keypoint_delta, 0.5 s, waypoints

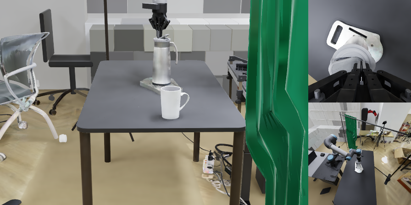R 28 337 2255, 0 100 0, -75 0 66, 1. Camera 614, 0 30 95, 100 -1 0

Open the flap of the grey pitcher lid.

R499500500498499504505500498
